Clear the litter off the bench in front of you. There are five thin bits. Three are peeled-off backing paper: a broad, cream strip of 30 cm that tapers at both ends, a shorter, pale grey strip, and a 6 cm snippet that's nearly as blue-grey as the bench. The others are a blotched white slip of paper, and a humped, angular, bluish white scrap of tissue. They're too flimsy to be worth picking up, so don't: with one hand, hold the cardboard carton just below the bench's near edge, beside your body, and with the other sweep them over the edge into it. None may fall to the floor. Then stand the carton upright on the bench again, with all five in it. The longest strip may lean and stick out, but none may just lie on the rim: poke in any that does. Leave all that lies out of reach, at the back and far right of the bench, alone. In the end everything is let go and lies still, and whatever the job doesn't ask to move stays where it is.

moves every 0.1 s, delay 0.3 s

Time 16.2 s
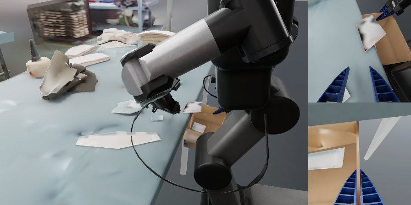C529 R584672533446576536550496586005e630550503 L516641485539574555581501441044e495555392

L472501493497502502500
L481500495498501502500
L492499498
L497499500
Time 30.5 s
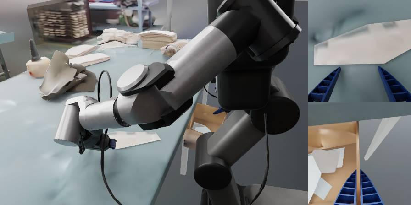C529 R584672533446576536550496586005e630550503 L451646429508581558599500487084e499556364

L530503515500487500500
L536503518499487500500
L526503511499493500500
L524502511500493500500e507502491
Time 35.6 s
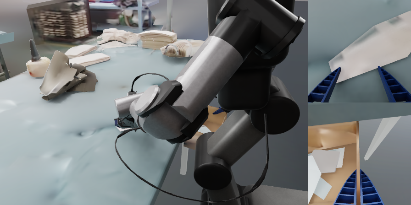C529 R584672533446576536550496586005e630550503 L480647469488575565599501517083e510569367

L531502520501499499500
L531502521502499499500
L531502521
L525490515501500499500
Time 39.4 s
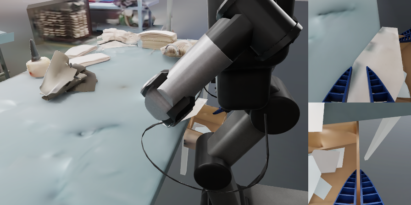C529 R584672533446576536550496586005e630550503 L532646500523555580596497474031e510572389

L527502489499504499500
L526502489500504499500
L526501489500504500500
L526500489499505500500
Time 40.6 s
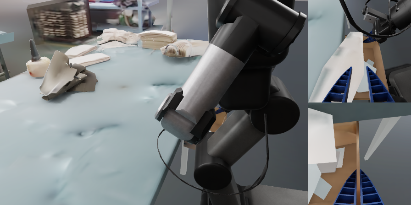C529 R584672533446576536550496586005e630550503 L557636491536556574591497458031e519577376

L453480472499496502518
L443484467498496503528
L443482467498496503519
L443482467498496503527e483468468
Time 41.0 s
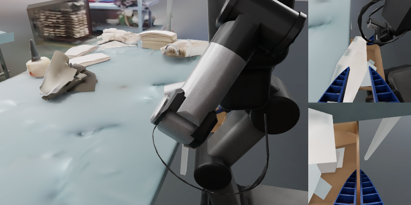C529 R584672533446576536550496586005e630550503 L545626483533557575592497462051e514572367

L446482468499497503518e489469470
L454485474499497502520
L460487479499497502512
L472492485499498502511
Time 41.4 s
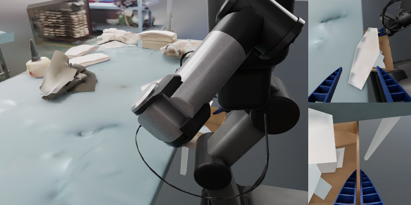C529 R584672533446576536550496586005e630550503 L524619470528560575594499466086e506560355

L480495489499498501506
L491497494
L495500497
L499500499
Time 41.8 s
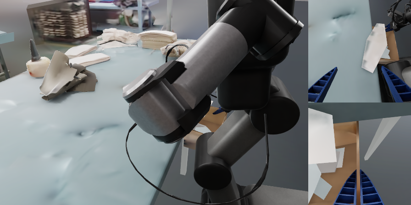C529 R584672533446576536550496586005e630550503 L512615463525561575595500469101e504552349

hold
L502504506500499501493
L504509513500499501493
L512516527501499499476
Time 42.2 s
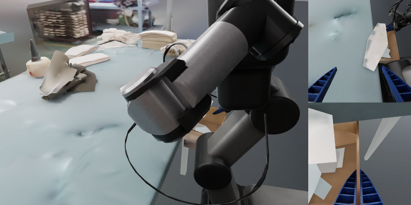C529 R584672533446576536550496586005e630550503 L511615463525561575595500469101e504552350

L514523536501498499480
L520529546501497499463
L522533552501496499472e523544546
L524534555502497499460e529542550
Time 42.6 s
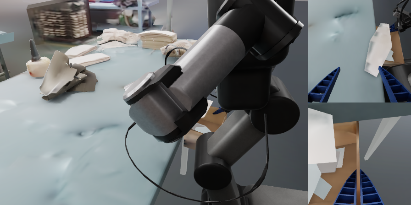C529 R584672533446576536550496586005e630550503 L514621473522561576596501472077e505559358

L522534555502496498471
L519531547501497499470
L519529538501498499483
L514526520501499500492
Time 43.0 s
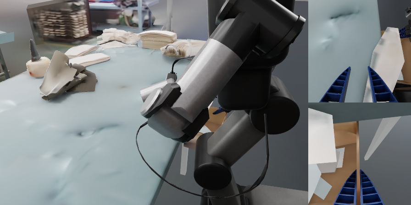C529 R584672533446576536550496586005e630550503 L521635495518559578597501477025e513573376

L512524506
L516516496499502499500
L523506493499504499500
L525501492500505500500
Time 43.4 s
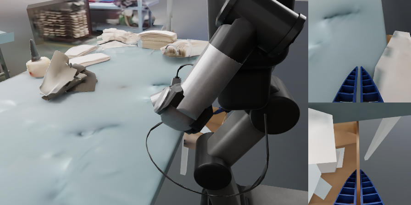C529 R584672533446576536550496586005e630550503 L527645505517558579598501479005e519578388

L525502490500505500500
L526503489499505500500
L525502490499505500500
L525502491500505499500
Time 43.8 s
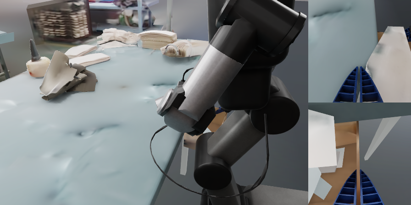C529 R584672533446576536550496586005e630550503 L536646502522558578596501473005e521579387

L524502490500505500500
L522497491500505500500
L520493492499504499500
L509483495
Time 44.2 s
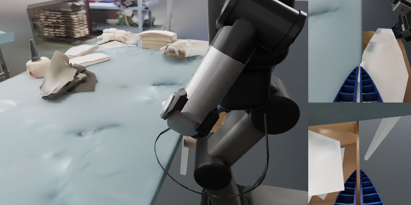C529 R584672533446576536550496586005e630550503 L545647499527559576594501466004e523580384

L501474497
L496469499
L497470498
L485470489501499501516
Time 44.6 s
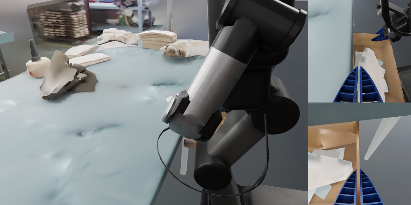C529 R584672533446576536550496586005e630550503 L550640497530559575593500463004e524580381

L474470479500499501516
L459476468499498501536
L451479462499498501528e481479460
L446482458499497501540e484475458
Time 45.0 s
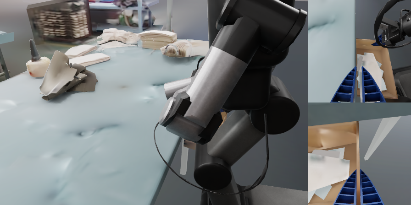C529 R584672533446576536550496586005e630550503 L545628492530559575593500463019e520577374

L448481459499496500530
L453484463499497501537
L458485468499497502523
L471489477499498501519
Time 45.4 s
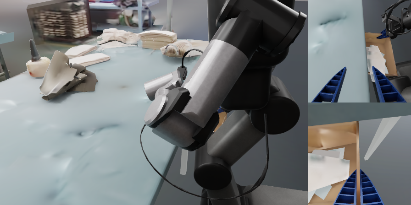C529 R584672533446576536550496586005e630550503 L525620475527560575594499466071e513568359

L480492485500499501509
L490496493500499500505
L495499498
Le503503500
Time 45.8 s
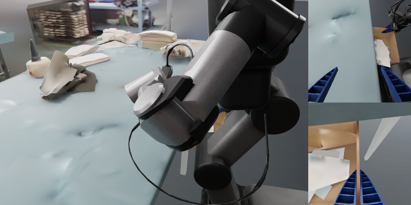C529 R584672533446576536550496586005e630550503 L513615465525561575595500468101e509559350

hold
hold
hold
hold
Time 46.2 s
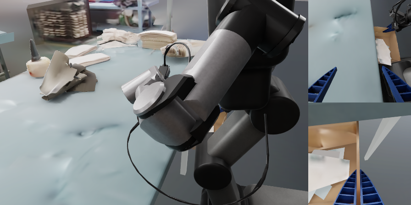C529 R584672533446576536550496586005e630550503 L511615465524562575595500469101e509559349

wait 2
R506500502
R511500505
R520500509
R524500511
R527501512
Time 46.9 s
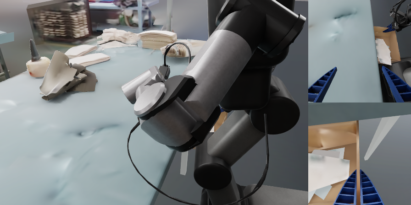C529 R586672534446576536551496586005e630550504 L512615465524562575595500469101e509559349

R526501512
R526494513
R526487513
R519470512
